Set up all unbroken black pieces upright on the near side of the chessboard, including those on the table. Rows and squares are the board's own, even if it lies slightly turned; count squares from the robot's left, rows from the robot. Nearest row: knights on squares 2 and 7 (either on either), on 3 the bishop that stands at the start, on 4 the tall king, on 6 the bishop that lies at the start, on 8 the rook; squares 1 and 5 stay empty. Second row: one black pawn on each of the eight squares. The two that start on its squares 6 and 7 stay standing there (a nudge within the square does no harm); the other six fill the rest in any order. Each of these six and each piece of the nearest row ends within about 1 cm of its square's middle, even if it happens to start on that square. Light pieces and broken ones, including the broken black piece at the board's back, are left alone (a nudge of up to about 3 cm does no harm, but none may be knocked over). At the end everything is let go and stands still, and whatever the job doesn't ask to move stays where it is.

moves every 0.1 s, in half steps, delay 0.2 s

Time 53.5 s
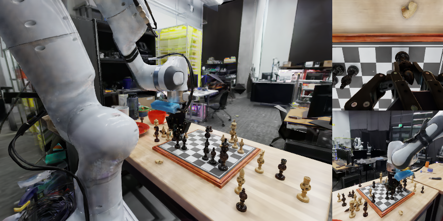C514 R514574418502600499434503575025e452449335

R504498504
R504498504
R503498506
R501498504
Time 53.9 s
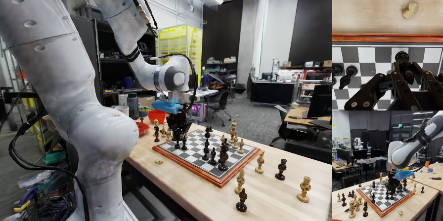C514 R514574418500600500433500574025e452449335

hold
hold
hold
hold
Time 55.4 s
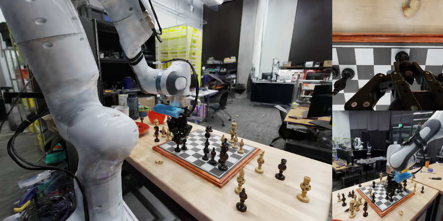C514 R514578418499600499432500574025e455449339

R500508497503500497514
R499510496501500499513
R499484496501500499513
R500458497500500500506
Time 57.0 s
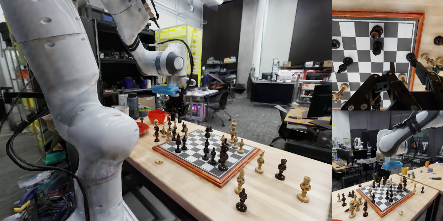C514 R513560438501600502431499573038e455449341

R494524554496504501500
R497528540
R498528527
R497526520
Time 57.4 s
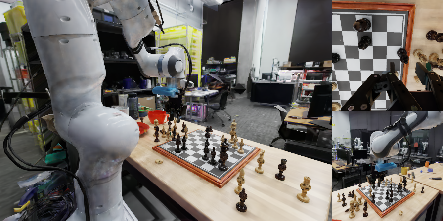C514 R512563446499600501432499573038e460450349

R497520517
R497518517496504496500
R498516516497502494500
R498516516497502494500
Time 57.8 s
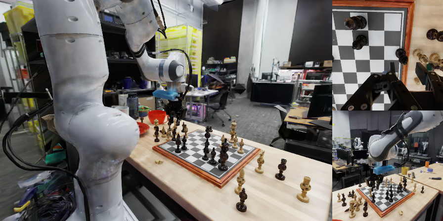C514 R512567448498600501432498573038e463450352

R499514513
R499508510
R497504508
R499500507
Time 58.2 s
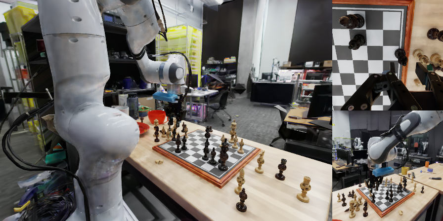C514 R512570449499600501432498573038e464451354

R499498507
R499498507
R499498507
R499498507
R499498507
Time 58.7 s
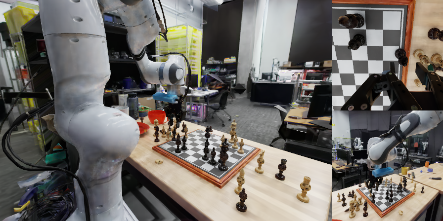C514 R512570449499600501432499573038e464451354

hold
hold
hold
hold
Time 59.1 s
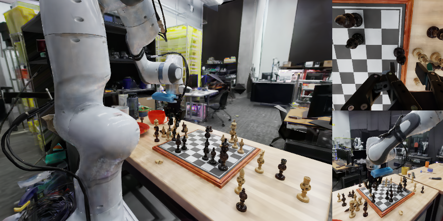C514 R511570450501600500433501574038e464451354

hold
R500500497
R500500497
R500500497
R500500497
R500500497
R501522496
R501546496
R501560496
R501566499
R501552499
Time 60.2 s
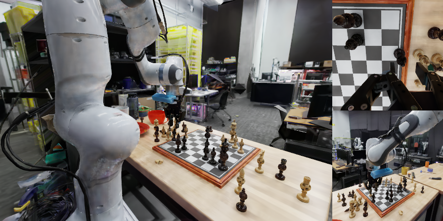C514 R511572450500600499432501574038e465451356

R503538500
R503520500
R503510497
R503504497
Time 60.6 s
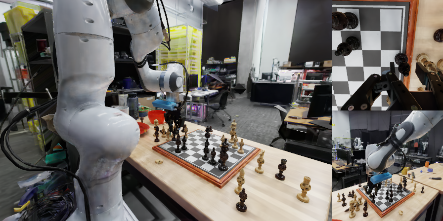C514 R511580450499600498432501574038e468452360

R503502497
R503504497504502499491
R503504497504502499491
R501504496504502499465
R501502496501502499471
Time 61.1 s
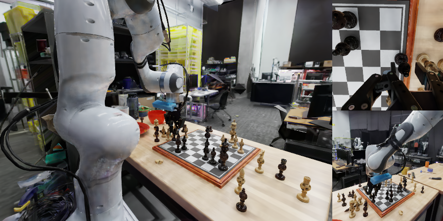C514 R511581451500600499432501574032e468453360

R500480494500500500475
R499462493500500500479
R492434474500500500479
R483412452499500501479
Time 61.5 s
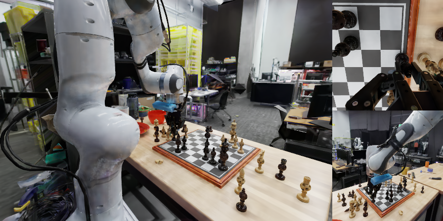C514 R512581451500600500433500574021e468452359

R475420435
R469436429
R469460438
R475490455499496504490
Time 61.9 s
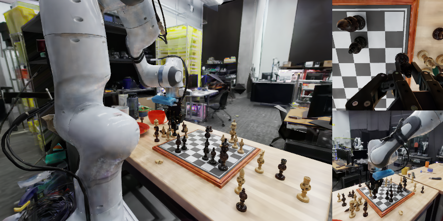C514 R512572447502600500434501575021e463451353

R479508470499494507490
R485518482499494507490
R489520491500494506490
R492518500503496506490
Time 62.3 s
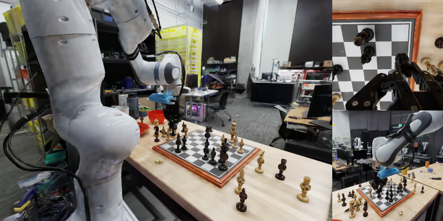C514 R509570440503600499434502575021e459450347

R494518503503496506490
R494520506503496506490
R496520507503496506490
R496514507503496506490
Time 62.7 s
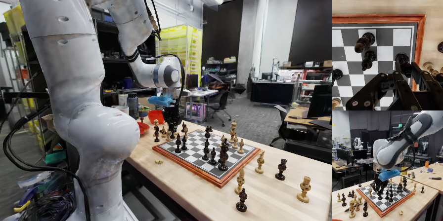C514 R509573439503600499434503575021e459450347

R497508508501496504490
R497504508501496504490
R497502508501496504490
R497500508501496504490
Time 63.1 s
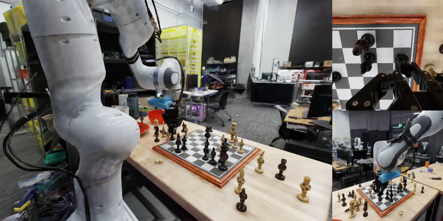C514 R509575438502600499434502575021e459450348

R497500508501496504490
R497500508501496504490
R499500507
R501500507
R501498507
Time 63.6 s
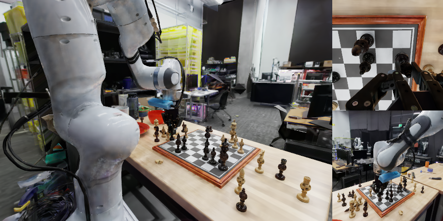C514 R508575439501600499433501575021e460450348

R501498504
hold
hold
hold
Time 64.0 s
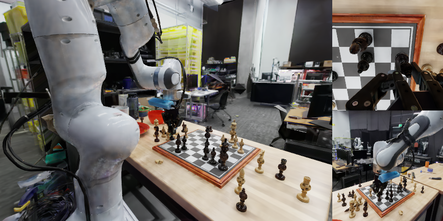C514 R508575440501600500433500574021e460450349

hold
R500516500
R503532503
R503536503
R503534503
R501522501
R503512500
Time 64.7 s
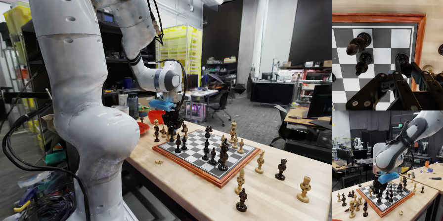C514 R508578440500600499433500574021e461450351

R503504500
hold
R503502500
R503504500
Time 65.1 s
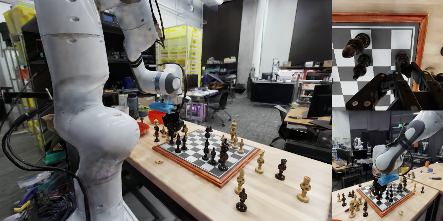C514 R508580440499600499433500574021e463450352

R501506499501500499514
R500508497500500497513
R500486497499500499513
R499464496499500499506
R506436511
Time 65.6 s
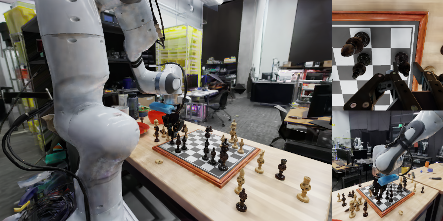C514 R509580441500600500433500574031e463450352

R508412523499504499500
R517416543497508500505
R521432558497512500505
R522454565496514501500
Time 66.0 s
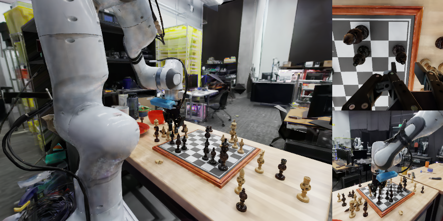C514 R510573444501600501433499574035e462450352

R524478575494516503500
R529494584491516503500
R532504586491516503500
R536506591492516500500
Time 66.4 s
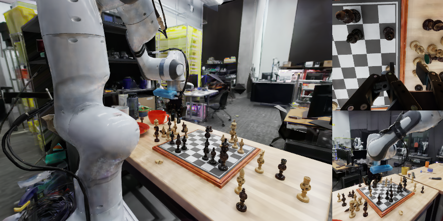C514 R514565454501600504437498577039e464451354

R536506594492516500500
R535504589492516500500
R532504592492516500500
R533504594492518500500
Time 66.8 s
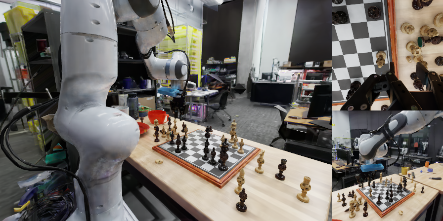C514 R519565467500600503441497581039e471454364

R532504592492516500500
R531510591492516500500
R529514584492516500500
R525516574490514499500
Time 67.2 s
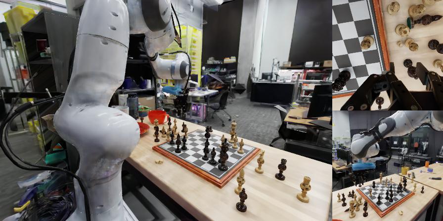C514 R524566480499600503446497584039e478460374

R521514558492512497500
R514520537492510497500
R508524523492510497500
R504526510492508497500
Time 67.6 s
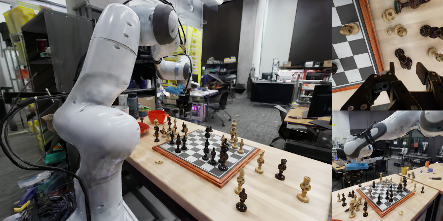C514 R528568490499600503450497587039e483466382

R503524503492506497500
R501520501493506496500
R501518501493506496500
R500516503494506494500
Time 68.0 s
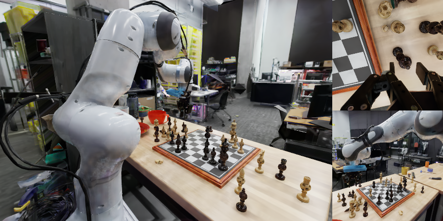C514 R529572492498600502452497587039e485469385

R501518504494506494500
R501514504494506494500
R501508504496506493500
R501504504496506493500
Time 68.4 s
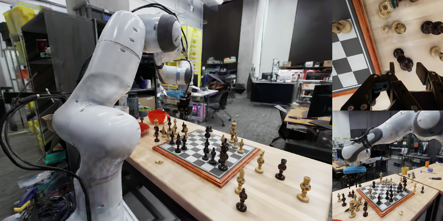C514 R529574492497600501452498588039e486470386

R501500504497504494500
R500500503497504494500
R501500501497504494500
R500502503497504494500
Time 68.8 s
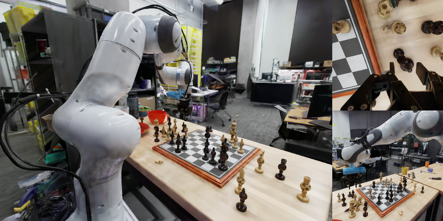C514 R529575493498600501453498588039e486471387

hold
hold
hold
hold
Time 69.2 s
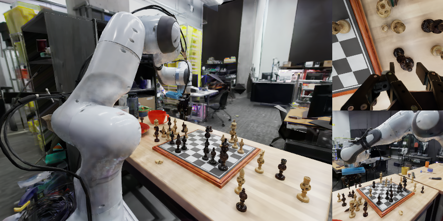C514 R529575493500600500454500589039e485471388

hold
hold
hold
hold
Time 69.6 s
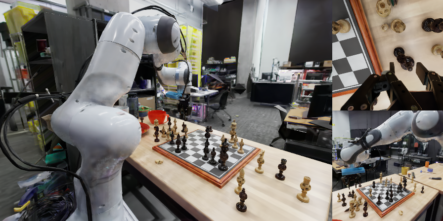C514 R529575493501600500455501589039e485472388

R499522499
R499546499
R499558499
R499564499
R499550499
R500534497
R499516496
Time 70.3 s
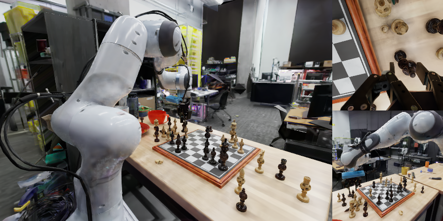C514 R529583493500600499454501589039e486474390

R499506496
R499500496
R499500496
R497500494501500499490
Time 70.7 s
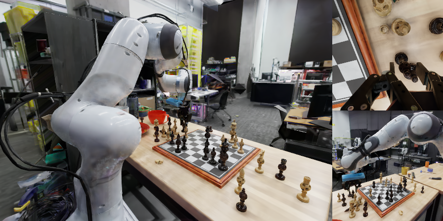C514 R529586493500600499454501589039e487475391

R497502494501500499490
R497502494501500499464
R497500494501500499471
R497472494500500500474
R497446494500500500480
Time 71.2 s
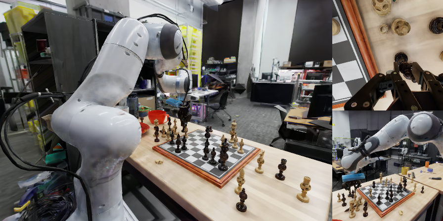C514 R529586494500600499454500589023e487475391

R497402494500500500480
R496366490499500501480
R492358466496506501490
R490364448496510504490
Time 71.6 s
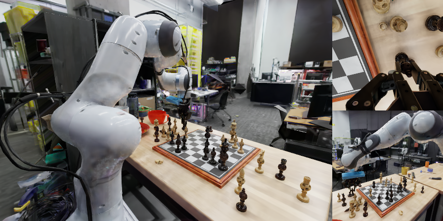C514 R530580494502600501454500589020e486473389

R488404422497518506490
R486442404497524508490
R485470388497528508490
R482486408497522508490
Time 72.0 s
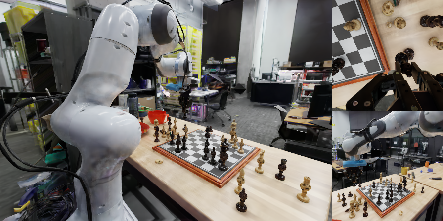C514 R531561489504600501459501591020e481465381

R481492409499522507490
R481494409501524507490
R484496404503528506490
R485496422504522504490
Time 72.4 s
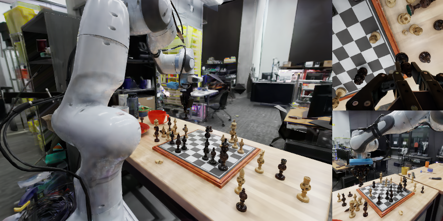C514 R531559475503600498470502595020e477459373

R485494419504522504490
R485494416504524504490
R485494408504528504490
R488494425504522504490
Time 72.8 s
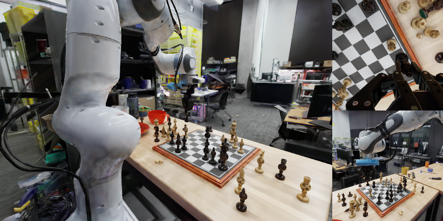C514 R530560463502600498481503598020e473455365

R488492422506522503490
R485492419506524503490
R486492409506528503490
R488492428504522504490
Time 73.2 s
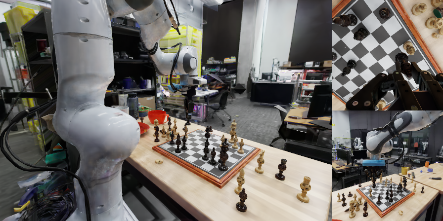C514 R530560451502600497493503600020e469452357

R488492425506522503490
R489494424506524503490
R489496415506528503490
R489496432506522503490
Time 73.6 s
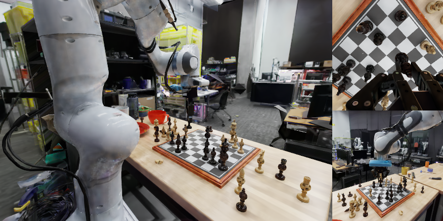C514 R530560438502600497504503600020e464450349

R491506433506522503490
R489516435506524503490
R492524435504526501490
R493518453504520501490
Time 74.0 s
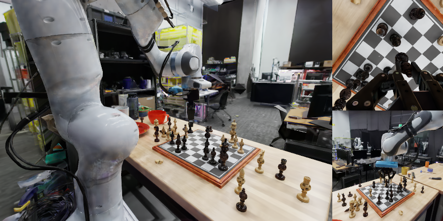C514 R529562426501600497516502599020e459449342

R496522473504514501490
R497526489504510501490
R499530499504508501490
R501528501504508501490
